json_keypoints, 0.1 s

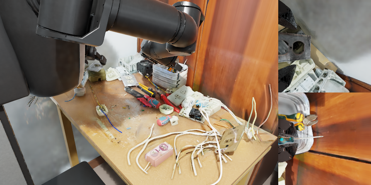R 611 3 97, 77 -1 -63, -1 -100 1, 13. L 351 353 74, 52 42 -74, 64 -77 0, 82. Camera -183 -643 595, 54 65 -53, 77 -64 0
{"right": {"points": [517.7, 5.0, 173.4, 610.8, 20.0, 97.4, 610.5, -13.1, 97.6]}, "left": {"points": [288.5, 302.3, 162.8, 383.1, 313.7, 73.7, 318.0, 392.8, 73.7]}}

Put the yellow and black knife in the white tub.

{"right": {"points": [501.3, 3.3, 195.6, 594.1, 20.9, 119.4, 594.1, -15.7, 119.6]}, "left": {"points": [284.4, 294.6, 183.8, 379.8, 306.1, 95.8, 315.5, 384.9, 95.2]}}
